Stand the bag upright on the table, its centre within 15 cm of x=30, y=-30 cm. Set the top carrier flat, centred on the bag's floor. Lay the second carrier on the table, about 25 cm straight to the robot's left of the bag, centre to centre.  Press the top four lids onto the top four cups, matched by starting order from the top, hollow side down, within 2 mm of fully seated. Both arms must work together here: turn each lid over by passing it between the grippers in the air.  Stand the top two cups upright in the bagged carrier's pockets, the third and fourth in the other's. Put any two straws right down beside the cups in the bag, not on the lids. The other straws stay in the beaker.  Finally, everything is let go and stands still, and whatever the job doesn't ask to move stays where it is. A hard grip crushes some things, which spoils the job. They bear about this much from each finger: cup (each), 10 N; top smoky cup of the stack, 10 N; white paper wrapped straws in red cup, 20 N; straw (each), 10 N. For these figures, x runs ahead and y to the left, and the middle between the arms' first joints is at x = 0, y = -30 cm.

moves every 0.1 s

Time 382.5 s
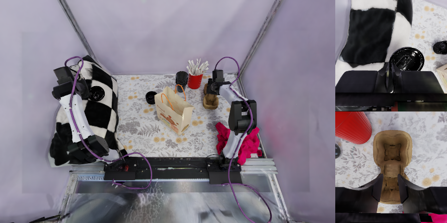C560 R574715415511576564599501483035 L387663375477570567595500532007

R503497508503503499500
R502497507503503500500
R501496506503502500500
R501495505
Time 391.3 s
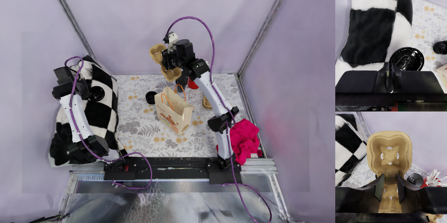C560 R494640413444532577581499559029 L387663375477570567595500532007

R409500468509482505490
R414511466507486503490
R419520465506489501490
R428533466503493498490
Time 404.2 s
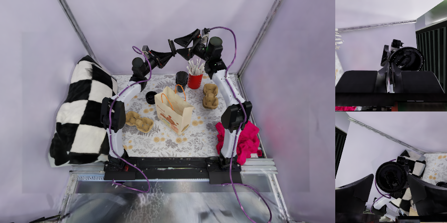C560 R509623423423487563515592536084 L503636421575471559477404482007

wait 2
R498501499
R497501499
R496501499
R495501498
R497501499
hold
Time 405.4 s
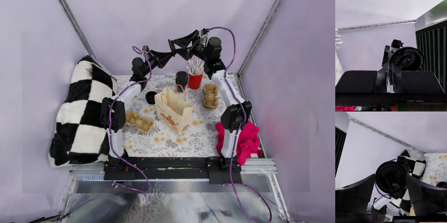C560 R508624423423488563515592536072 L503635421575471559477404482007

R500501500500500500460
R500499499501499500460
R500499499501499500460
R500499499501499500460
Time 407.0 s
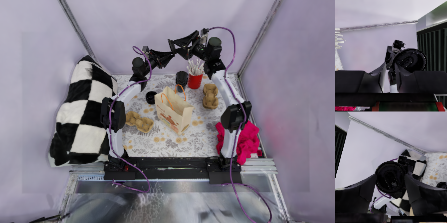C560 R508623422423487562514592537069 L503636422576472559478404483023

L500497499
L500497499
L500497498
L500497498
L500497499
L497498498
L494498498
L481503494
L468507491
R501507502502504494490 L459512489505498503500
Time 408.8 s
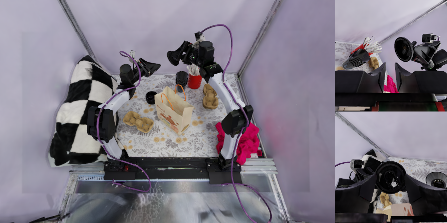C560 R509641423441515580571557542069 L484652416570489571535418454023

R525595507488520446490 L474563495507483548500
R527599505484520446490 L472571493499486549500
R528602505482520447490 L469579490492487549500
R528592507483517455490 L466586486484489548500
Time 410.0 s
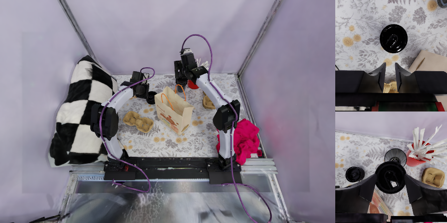C560 R521677426485556582599503516069 L459709403520581555597492477023

R504523506496502495490 L488523501492500511500
R504522506497502496490 L494511504497499506500
R504521506497502496490 L497505506499498503500
R504521506497502496490 L498505506
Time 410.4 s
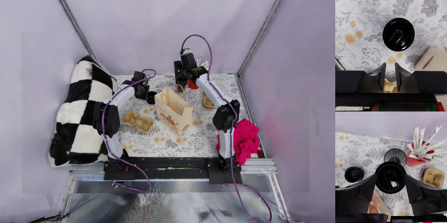C560 R521678427486556582599502516069 L457712402514586549597499475023

R504520505496502496490 L499507504
R504515503497501497490 L498508504
R504506501 L498508504
R504497499 L499507503
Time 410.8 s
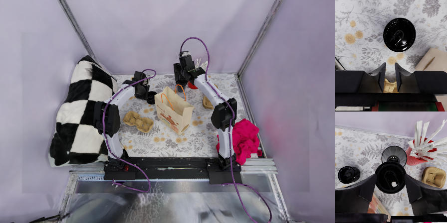C560 R521684428488559580599499515069 L456714403513587548597499475023

R503495498 L500503503
R501495498 L500499502
R500495497 L501498502
R500495497
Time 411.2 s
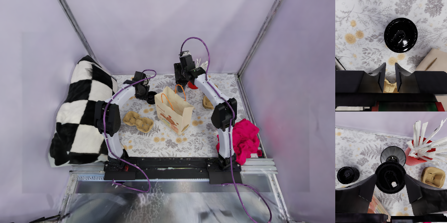C560 R522684428489559580599499515069 L456715403512587548597500476023

R500495497
R500496497
R500495498
R500495498
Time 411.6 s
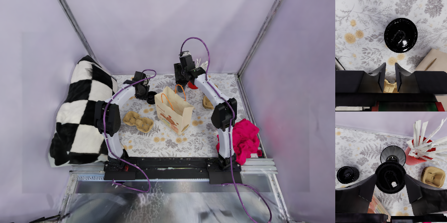C560 R522684428489560580599499515069 L456715403512587548597500477023

R499495498
R499495499
R499495499
R499495499
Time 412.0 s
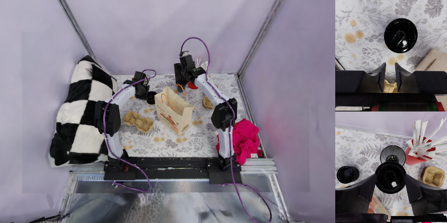C560 R522684428489560579599499515069 L456714403512587548597500477023

R499496499
R499498500
hold
hold
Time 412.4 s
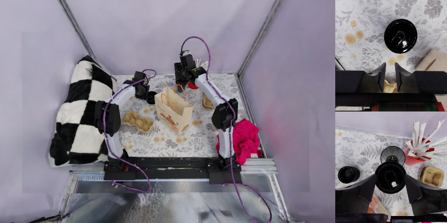C560 R522682427489559580599499515069 L456714403512587549597500477023

R499502501
hold
R498501504 L500501504
R496501507501500501490 L500502510498501500500
R493501517503500502490 L500504524496501501500
R489503526504500502490 L500508537493501502500
R485506535505500502490 L499514536491501502500
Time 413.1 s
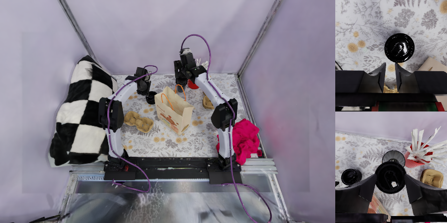C560 R521678430487555582599501515069 L459714414512586550597500477023

R483512541505500502490 L495519528489501503500
R487521534 L492522510489501503500
R491524527 L494521500491502502500
R498523518499500499490 L495519493493502501500
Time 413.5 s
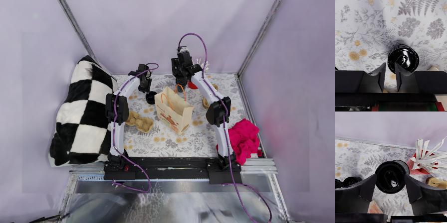C560 R517681438487553584599501515069 L458718420510589545598500478023

R502519515 L496517494495502501500
R507517514499500500490 L496517495496502501500
R510519514 L496518496496502501500
R511521514498500499490 L496518495496502501500
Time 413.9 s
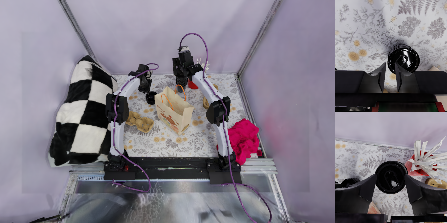C560 R520682440488553584599501514069 L458719421510589545597501478023

R510523513 L496517495495502501500
R505528511497499499490 L496516495495502501500
R500531510496498499490 L496515495495502501500
R498534509495498499490 L496513495496502500500
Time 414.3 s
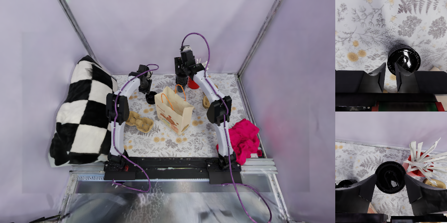C560 R522683441488553584599501513069 L458721420510589544597501477023

R497536509495498498490 L496510495497501500500
R498542507493499497490 L496507496
R499545505492499497490 L498504497
R501553500489499496490
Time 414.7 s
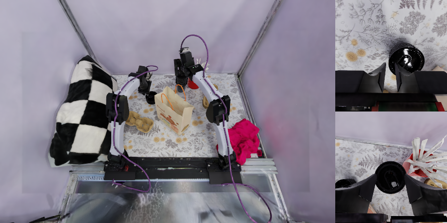C560 R522687442489555582599500514069 L457723419510591541597500476023

R503560496486499494490
R505569492483499493490
R506576489481499492490
R506574488481499493490
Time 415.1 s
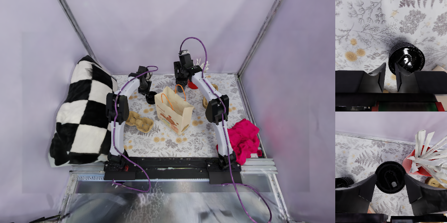C560 R522693441490559580599499514069 L457724419510591541597500476023

R507573487481499493490 L501498501
R507570487482499493490 L501498501
R507569487482499493490 L501498501
R507569487482499493490 L501498501
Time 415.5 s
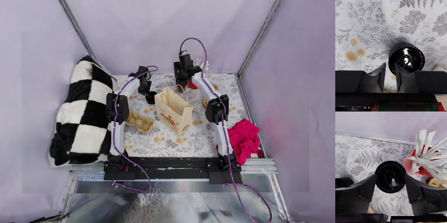C560 R522693442490559580599499514069 L457723419510591541597500476023

R507569485481499493490
R507569485481499493490
R507569485481499493490
R506567485481499493490
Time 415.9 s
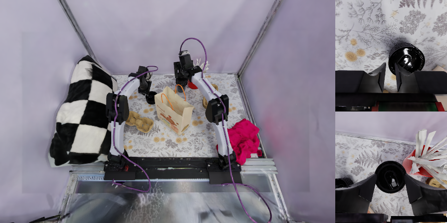C560 R522694442490559580599499514069 L457723419510591541597500476023

R506567485481499493490
R506567485481499493490
R506566485482499493490
R506566485482499493490
R507566485482499493490
R507567484481499493490
R507567484481499493490
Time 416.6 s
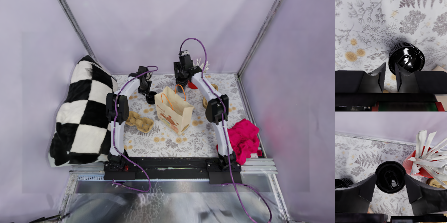C560 R522694442489558580599499514069 L457723419510591541597500476023

R507566484481499493490
R507566484481499493490
R504545490487499495490 L500498500500500500476
R502523496494500498490 L500497501500500500476
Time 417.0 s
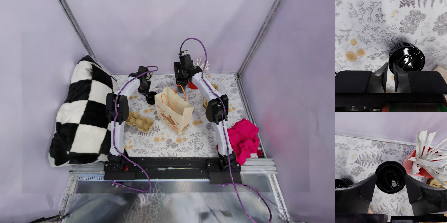C560 R522694442489558580599499514069 L457723419510591541597500476014

R499503502500500500490 L500497500500500500485
R497485507505500503490 L500497500500500500492
R498485505505500502490 L500498500500500500492
R499486504504500502490 L500498500500500500492
R499484503504500502490 L500497500
R499481501504500502490 L500495500
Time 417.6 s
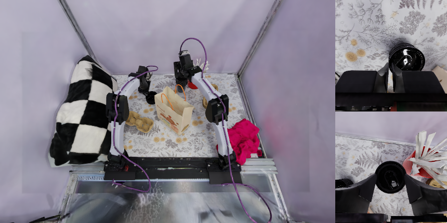C560 R522693442489558581599499514069 L457723419510591541597500476008

R500473499505500503490 L500490500502500500493
R501466498506500503490 L500485500503500499493
R502455495508500504490 L500474499505500499493
R503443493510500505490 L500460500508500498493
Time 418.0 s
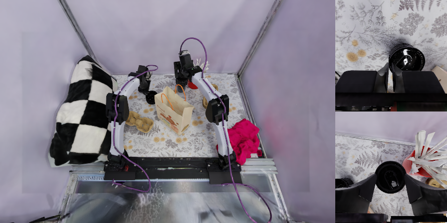C560 R522692442489558581599499514069 L457721420510590542597500476007

R504429491513500506490 L493444499512499497493
R505422489515500507490 L486433498514498496493
R506423487515500507490 L470428495516495496493
R506429486513500506490 L454432491515491497493
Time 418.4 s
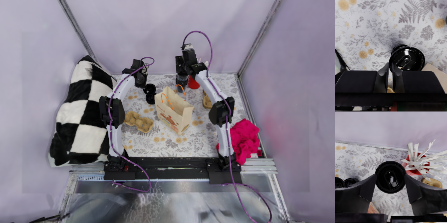C560 R523675438487550586599502514069 L453702420512582555598500479007

R505442488511500505490 L443439489515489498493
R505452490509500504490 L441442490516489498493
R503462493508500504490 L449448491516490499493
R503465494507500503490 L456452493517492499493
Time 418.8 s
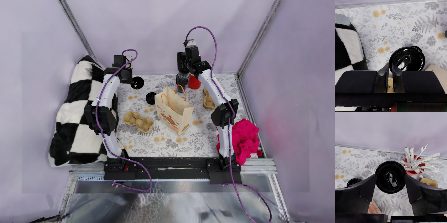C560 R524667436486546588599503514069 L435683417506573568600499493007

R502469496507500503490 L470464496514494500493
R502472497507500503490 L479476498511497500493
R501472498507500503490 L490489500506499500493
R501473498507500503490 L495498501503500501493
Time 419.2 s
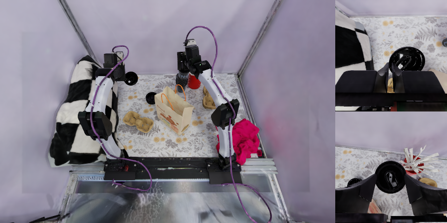C560 R525666436486546588599503514069 L429675416502566575600499498007

R501473498507500503490 L498502501
R501474498506500503490 L499502501
R501476499506500503490 L499502500
R500481500505500502490 L499502500
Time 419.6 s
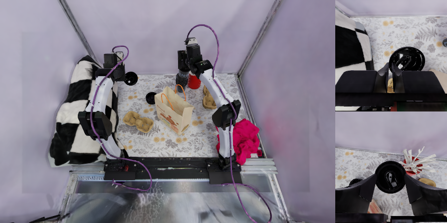C560 R525662435486543589599504514069 L429676416502566575600499497007

R499488502504500502490
R499493503503500501490 L499497500
R499497503 L499494501
R499498502 L499495500
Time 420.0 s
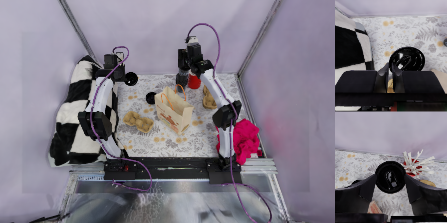C560 R525660435485540590599505514069 L428675416502565576600500497007

L499498500
hold
L499503500
L499503500
L500503500
L500503500
L500503500
L500503500
L500503500
L500503500
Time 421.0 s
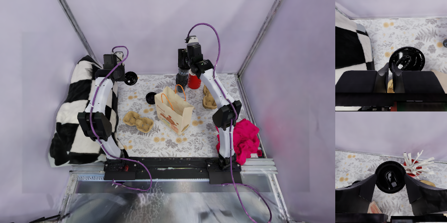C560 R525659435485540591599505514069 L428675416502564577600500497007

L500503500
L500503500
R500502501 L500502500
R500502501 L500503500
R500502501 L500502500
R500503500 L500502500
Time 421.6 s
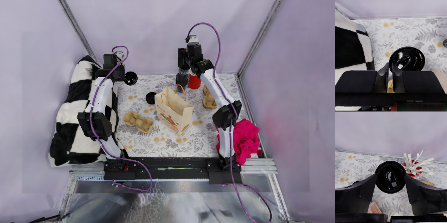C560 R525659435485539591599505514069 L428675416502564577600500497007

R500504500 L500502500
R500504500 L500502500
R503505492497499499490 L500502500
R506505484494498499490 L500502500
R514510463489496497490 L500502500
R522514442484494495490
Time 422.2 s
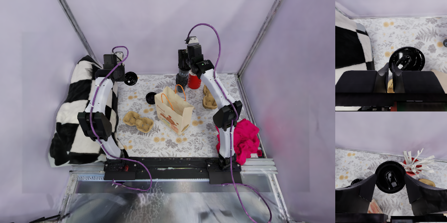C560 R525660434485542590599504515069 L428675416502564577600500497007

R531520425483492495490
R535521420485492496490
R536532422489492498490
R534541428493493499490
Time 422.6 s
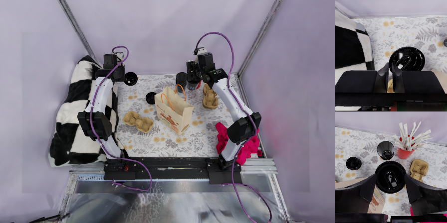C560 R538667407482556581598502520069 L428675416502565576600500497007

R532549435498493499490
R529548442503494500490
R526544447508495501490
R525542450511496502490
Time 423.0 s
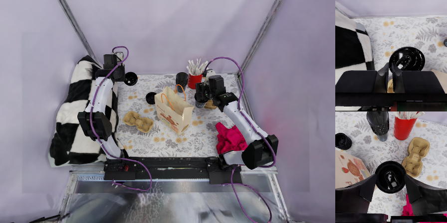C560 R549683385481557580597501523069 L428675416502565576600500497007

R520544452512496502490
R517547453512495502490
R508544468506495501490
R503541483500496500490
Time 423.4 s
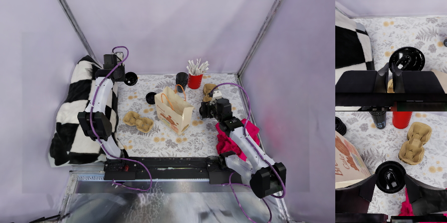C560 R556696370478550584597499526069 L428675416502565576600500497007

R498535498495497499490
R497539501491498498490
R498539498489498498490
R499534497490499499490
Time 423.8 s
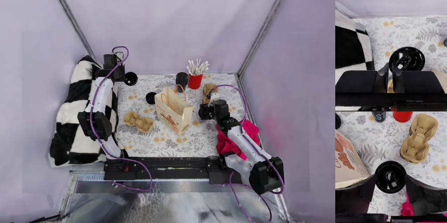C560 R555704371479555581596498526069 L428675416502565576600500497007

R499526495492499499490
R499521496494499500490
R499519495495499500490
R499517495495499500490
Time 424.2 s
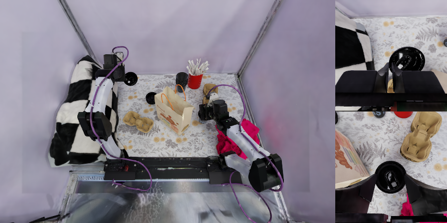C560 R555706371479557580596498527069 L428675416502565576600500497007

R499516495496499500490
R499516495496499500490
R499516495496499500490
R499515495496499500490
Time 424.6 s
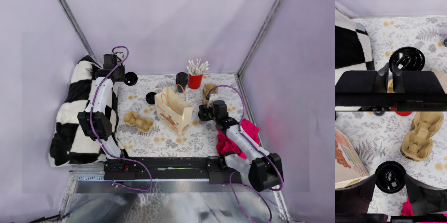C560 R555708370479558579596498527069 L428675416502565576600500497007

R499510496497499501490
R499504498
hold
hold
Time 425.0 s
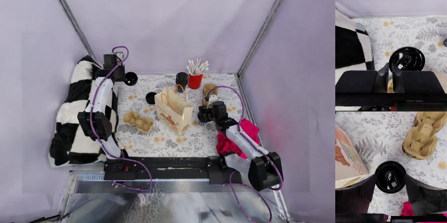C560 R555710370478559577596499528069 L428675416502565576600500497007

hold
hold
R501500500500500500517
R501500500500500500517
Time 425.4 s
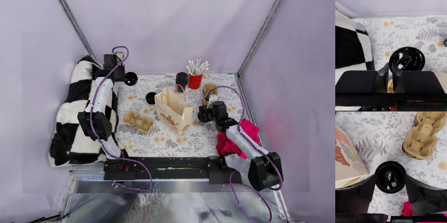C560 R555710370478559577596500528076 L428675416502565576600500497007

R501500500500500500516
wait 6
R500496500
R500493500502500500500
R500488499498500499500
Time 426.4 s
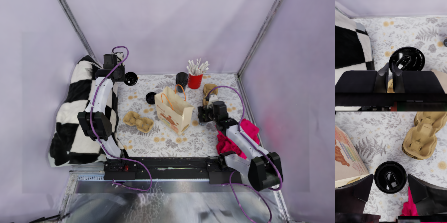C560 R555710370478559577596500528084 L428675416502565576600500497007

R500484499494500498500
R500488498480500494500
R499492498469500491500
R501501494459500488500
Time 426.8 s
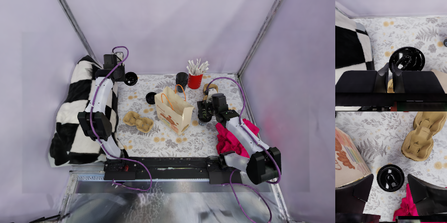C560 R555704372479566572596500528084 L428675416502565576600500497007

R503514484452500486500
R506519474453499486500
R507514471459499488500
R507514471470499491500
